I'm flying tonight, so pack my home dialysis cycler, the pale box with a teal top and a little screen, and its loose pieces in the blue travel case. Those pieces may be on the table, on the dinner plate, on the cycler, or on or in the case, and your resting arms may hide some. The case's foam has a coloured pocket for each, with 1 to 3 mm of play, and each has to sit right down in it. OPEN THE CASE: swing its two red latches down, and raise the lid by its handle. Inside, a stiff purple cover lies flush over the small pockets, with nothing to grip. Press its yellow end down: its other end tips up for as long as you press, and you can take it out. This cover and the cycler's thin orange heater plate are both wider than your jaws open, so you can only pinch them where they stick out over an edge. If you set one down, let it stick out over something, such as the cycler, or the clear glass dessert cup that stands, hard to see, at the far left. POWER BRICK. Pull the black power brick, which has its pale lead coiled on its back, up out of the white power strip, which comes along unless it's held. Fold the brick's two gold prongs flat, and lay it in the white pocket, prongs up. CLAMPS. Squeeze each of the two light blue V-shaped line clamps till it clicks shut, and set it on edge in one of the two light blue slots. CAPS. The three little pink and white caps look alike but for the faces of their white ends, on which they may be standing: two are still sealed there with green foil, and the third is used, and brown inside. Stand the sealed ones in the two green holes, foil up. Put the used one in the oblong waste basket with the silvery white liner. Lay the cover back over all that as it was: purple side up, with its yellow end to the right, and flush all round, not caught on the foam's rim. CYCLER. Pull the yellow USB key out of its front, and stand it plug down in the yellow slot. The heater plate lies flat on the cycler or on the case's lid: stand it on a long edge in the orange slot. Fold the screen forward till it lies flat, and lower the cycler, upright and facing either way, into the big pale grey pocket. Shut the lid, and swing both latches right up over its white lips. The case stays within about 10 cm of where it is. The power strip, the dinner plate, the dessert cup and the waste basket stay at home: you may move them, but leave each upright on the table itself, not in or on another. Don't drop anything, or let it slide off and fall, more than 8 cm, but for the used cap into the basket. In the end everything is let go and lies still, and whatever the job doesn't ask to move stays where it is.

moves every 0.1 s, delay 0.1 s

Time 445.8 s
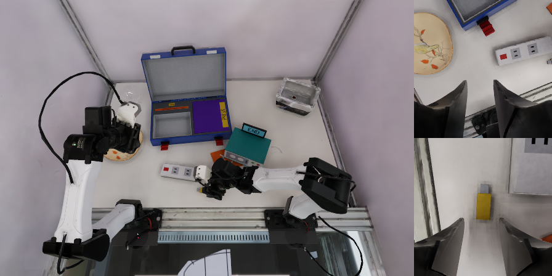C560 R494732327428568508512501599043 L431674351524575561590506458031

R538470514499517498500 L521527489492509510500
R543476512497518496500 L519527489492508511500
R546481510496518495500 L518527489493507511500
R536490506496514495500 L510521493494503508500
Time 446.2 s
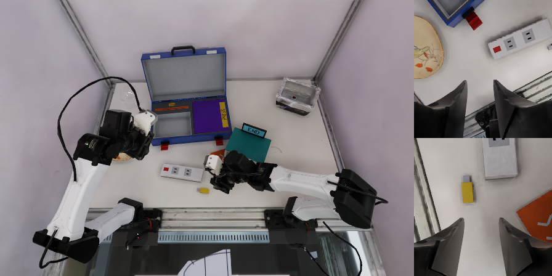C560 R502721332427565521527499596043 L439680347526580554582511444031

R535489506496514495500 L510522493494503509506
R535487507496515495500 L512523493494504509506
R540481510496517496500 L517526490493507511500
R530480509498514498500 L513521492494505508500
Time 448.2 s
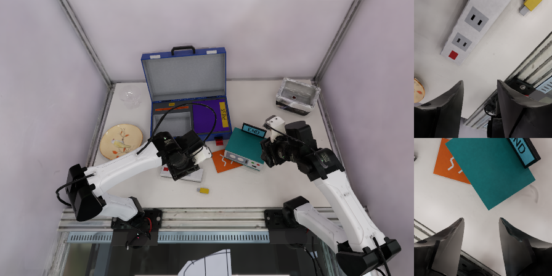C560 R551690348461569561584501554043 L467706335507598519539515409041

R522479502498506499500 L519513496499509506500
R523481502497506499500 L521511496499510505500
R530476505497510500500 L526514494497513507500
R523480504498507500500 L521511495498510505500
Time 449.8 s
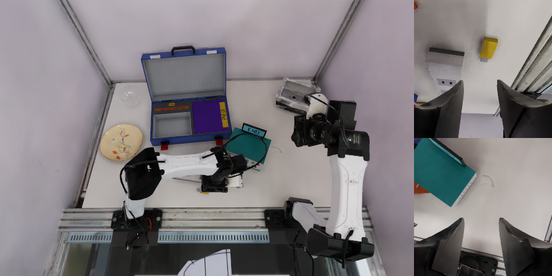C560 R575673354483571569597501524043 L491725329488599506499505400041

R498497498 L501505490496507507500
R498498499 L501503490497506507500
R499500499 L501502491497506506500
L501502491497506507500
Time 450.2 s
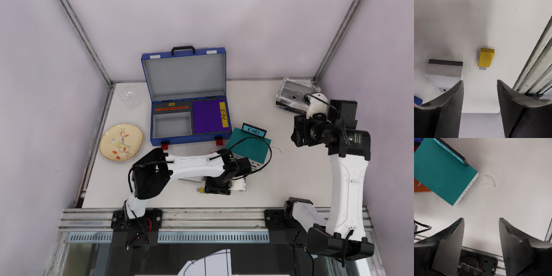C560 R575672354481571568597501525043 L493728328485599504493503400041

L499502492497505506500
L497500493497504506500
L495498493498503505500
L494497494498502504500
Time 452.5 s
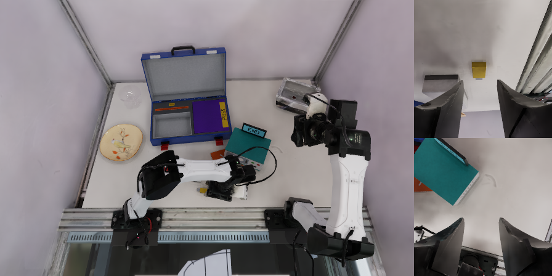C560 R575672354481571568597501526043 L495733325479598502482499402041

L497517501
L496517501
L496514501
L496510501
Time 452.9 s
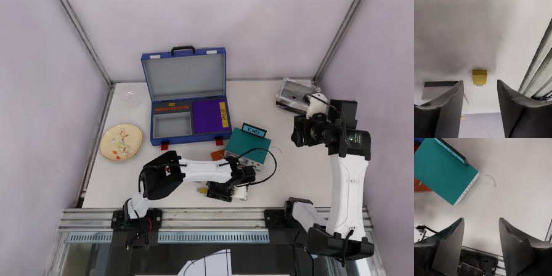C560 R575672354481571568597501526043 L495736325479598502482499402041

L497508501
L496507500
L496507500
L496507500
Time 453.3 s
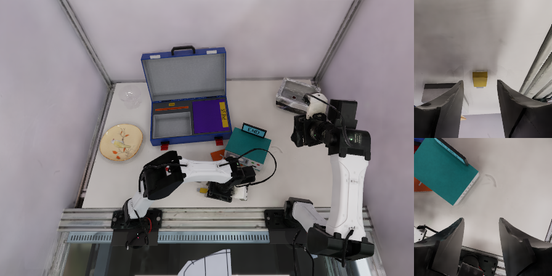C560 R575672354481571568597501526043 L495736325479598503482499402041

L496506500
L498504500
L500502501
hold
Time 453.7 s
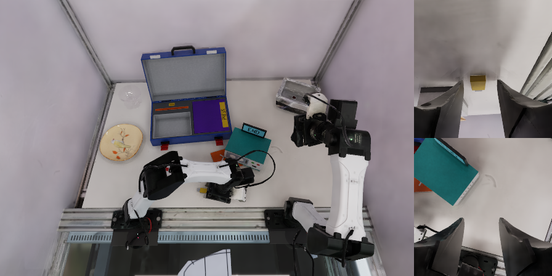C560 R575672354481571568597501526043 L494738325479598502482498402041

hold
hold
hold
L499500501500500500460
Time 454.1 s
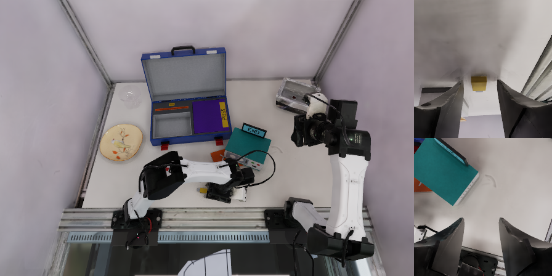C560 R575672354481570568597501526043 L494738325479598503481499402041

L499500500500500500460
L499500500500500500474
L499500500500500500482
L499500500500500500482
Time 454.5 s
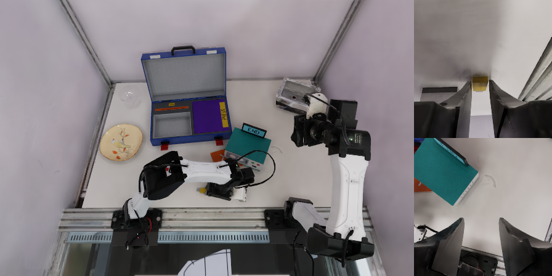C560 R575672354481570568597501526043 L494738325479598503481499402020

L499500500500500500482
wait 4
L498485504500499499490
L496471507501497498490
L492462520506492493490
L489454531510488487490
L485451543514483483490
L482454547516481482490
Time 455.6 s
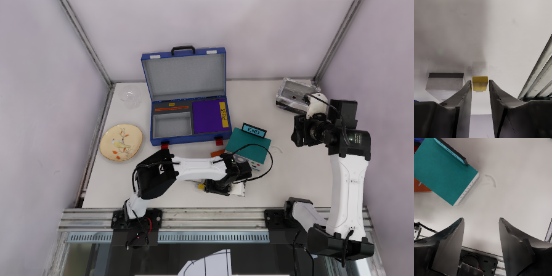C560 R575672354481570568597501526043 L492731329484599506486504401020

L485461547517480483490
L488466547517480482490
L489469547517481482490
L489469547518481481490
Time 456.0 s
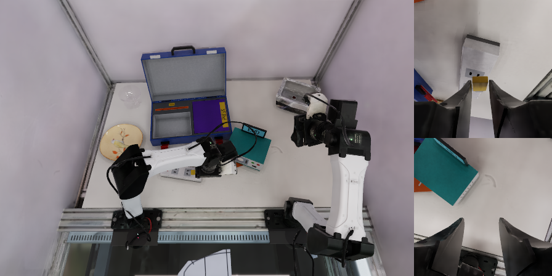C560 R575672354481570568597501526043 L485721342496598518505518402020

L495474536515485485490
L496476537515485484490
L496477540516484483490
L496481534513486485490
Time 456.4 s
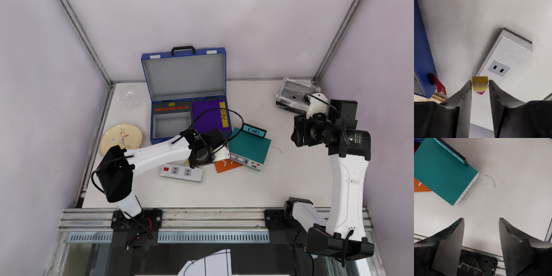C560 R575672354481570568597501526043 L481715352505596529520528406020

L495477539515484483490
L496475542517483481490
L493475548519481479490
L490473553520479478490
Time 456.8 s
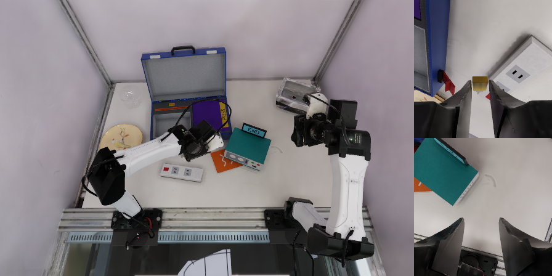C560 R575672354481571568597501526043 L476713360510592539535533413020

L492471556522479477490
L493470556522480477490
L493470557523480476490
L492468557523480476490
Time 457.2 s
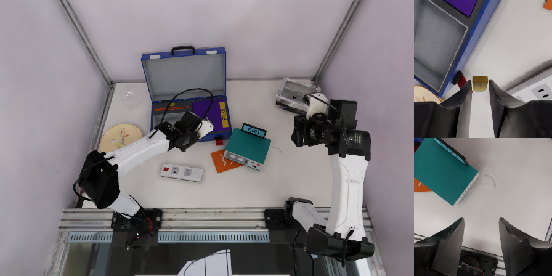C560 R575672354481571568597501526043 L470711373514583553555538426020

L492467558524480476490
L492465558525480476490
L491465558525479475490
L490465558526479475490
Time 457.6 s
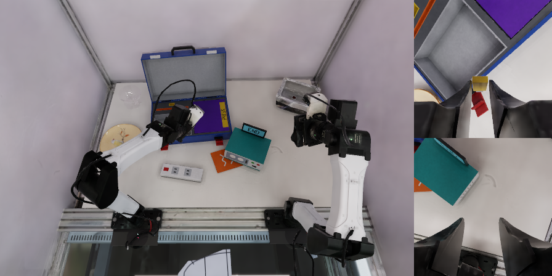C560 R575672354481571568597501526043 L465709386515573567573538443020

L489467559526479475490
L489470560526479476490
L488475560525480476490
L487478559524480476490
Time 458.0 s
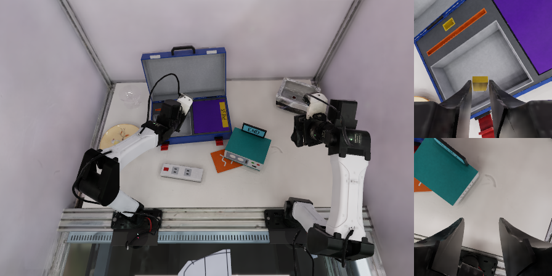C560 R575672354481571568597501526043 L460706399512558581587533463020

L487478555524481477490
L488476553524481478490
L489475548523483480490
L489475544522484481490
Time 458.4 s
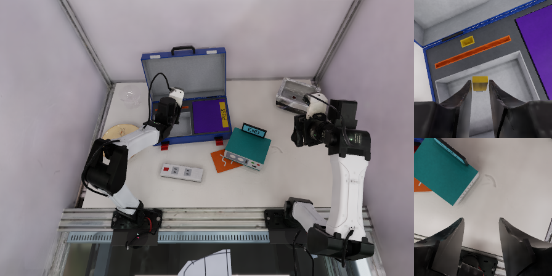C560 R575672354481571568597501526043 L455709411505546589596523482020

L489474541522485482490
L489473539521486483490
L492471532519489485490
L492470530518490486490
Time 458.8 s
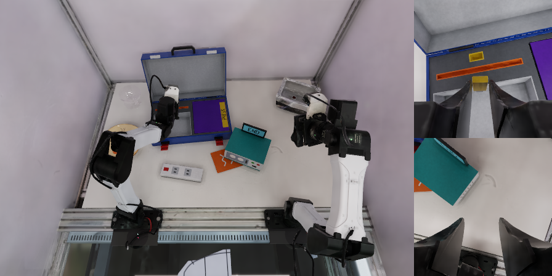C560 R575672354481571568597501526043 L453711418499537593599515495020

L493468529518491487490
L493469529517491488490
L494470527516492489490
L495470524515494490490
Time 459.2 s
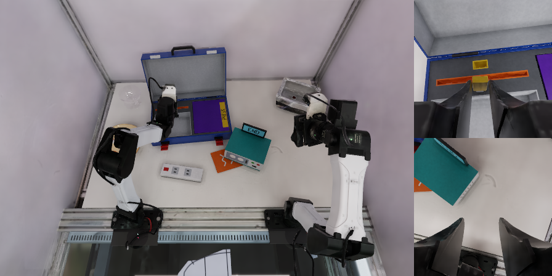C560 R575672354481571568597501526043 L451712422495533594599510501020

L497469522515495491490
L498471520514496492490
L499475519513496492490
L499475517512497493490
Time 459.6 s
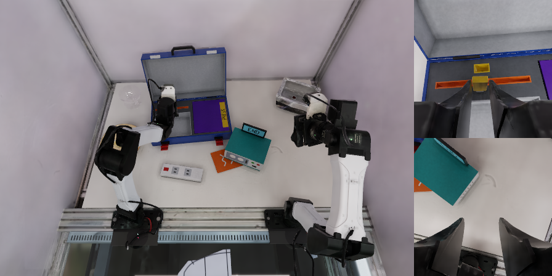C560 R575672354481571568597501526043 L450713423494531595600508504020

L498475516511497493490
L498474515511497493490
L498474515511497494490
L498474514511497494490
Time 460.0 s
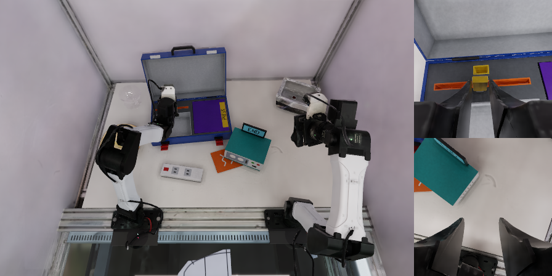C560 R575672354481571568597501526043 L450714424494529595600507504020

L498475514510497494490
L498476513509497494490
L499479511508498495490
L501483508506499497490
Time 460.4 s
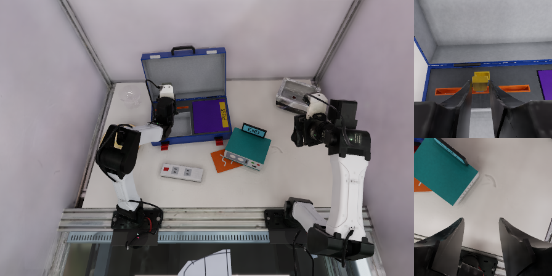C560 R575672354481571568597501526043 L450711426493525597600503507020

L501491504503500499490
L501498501
hold
L501502499
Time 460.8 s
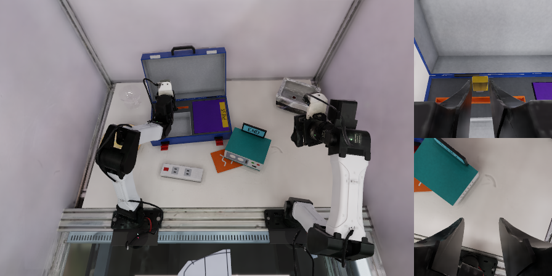C560 R575672354481571568597501526043 L450707428492520598600500508020

L501502499
L501502499
L501502499
L501502499
L501502499
L500502499
L500502499
L500503504
L500504509
L500505513
L498508513
L497512508
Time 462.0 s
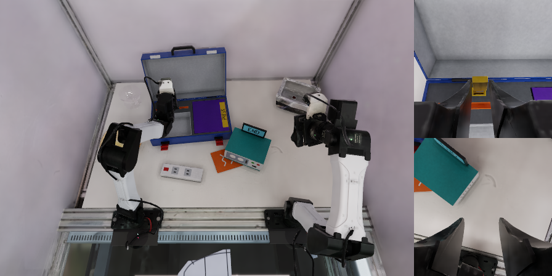C560 R575672354481571568597501526043 L451707431492520598600500508019

L497515504
L498515501
L500513501
L500510501
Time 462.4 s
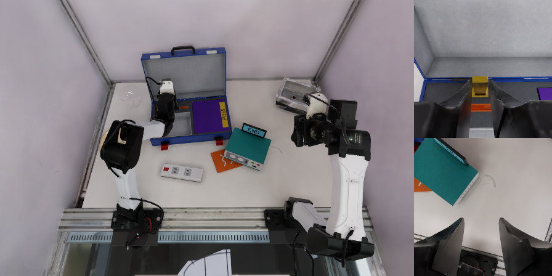C560 R575672354481571568597501526043 L450711432491523597600501509019

L499508501
L499509500
L499510499
L499508498
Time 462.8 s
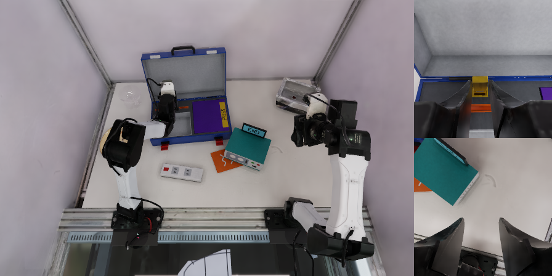C560 R575672354481571568597501526043 L450713433491522597600501509019

L498507497
L498506497
L498506497
L498507496
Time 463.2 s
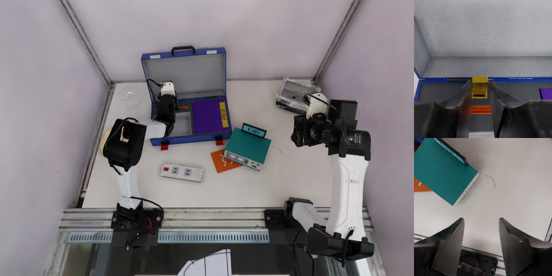C560 R575672354481571568597501526043 L450714433491521597600501509019

L498507496
L498507496
L498506497
L500503499
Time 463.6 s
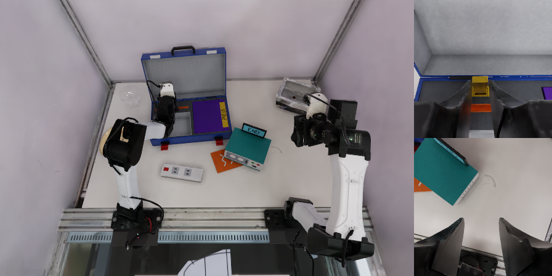C560 R575672354481571568597501526043 L449715433491521597600501509019

hold
hold
hold
hold
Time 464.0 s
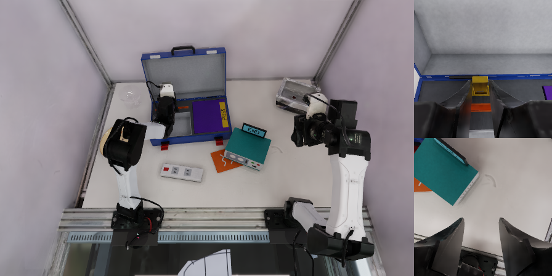C560 R575672354481571568597501526043 L449715433492521597600501508019

L500502499
L500503498
L500505498
L500507499
L501507500
L501507501
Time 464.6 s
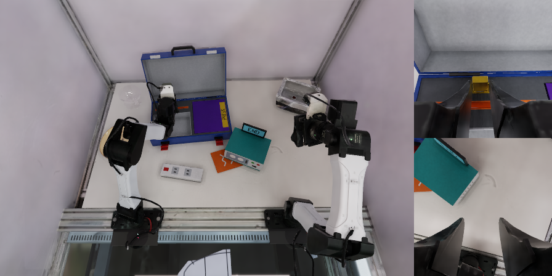C560 R575672354481571568597501526043 L449717432492522597600501508020

L501505501
L500506501
L500508501
L500507501
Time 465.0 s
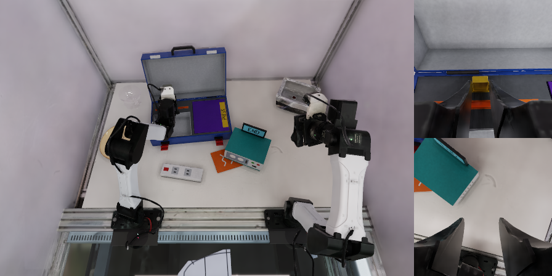C560 R575672354481571568597501526043 L450719432492522597600501508020

L500506501
L500503501
hold
hold
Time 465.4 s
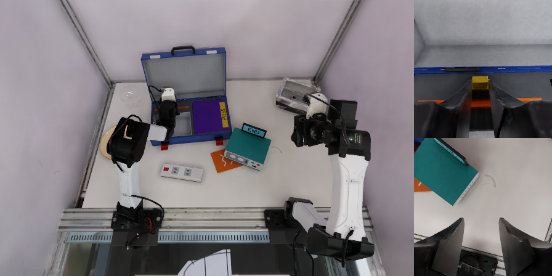C560 R575672354481571568597501526043 L450721432492522597600501508020

hold
hold
L500499500500499500516
L500499500500499500516
L500499500500500500515
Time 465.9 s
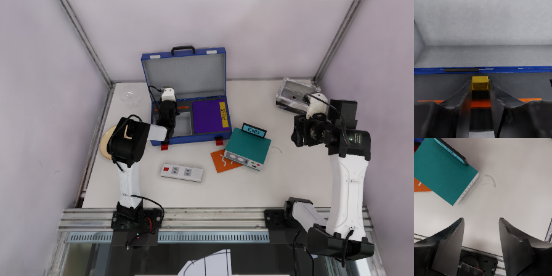C560 R575672354481571568597501526043 L450721432492521597600501508026

hold
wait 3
L500486499
L500473498499500500500
L497472490493500499496
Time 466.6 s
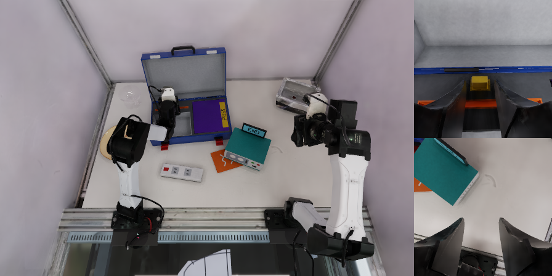C560 R575672354481571568597501526043 L450722432492522597600501508034

L495470483487500498500
L493475476482500497492
L491485471477499496494
L489497467472499496491
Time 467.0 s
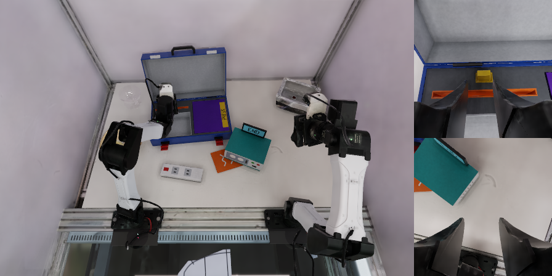C560 R575672354481571568597501526043 L448715428492532594600503507028

L488505463469499496494
L488506460468499496491
L489505457468499495495
L489502456469499495492
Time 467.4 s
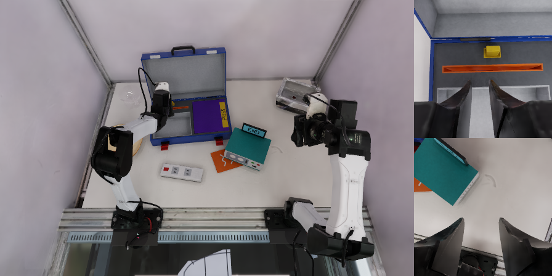C560 R575672354481571568597501526043 L446716421493553585600503507019

L489499454469499495495
L489498453469499496500
L489497452469499496500
L492496462477499496500
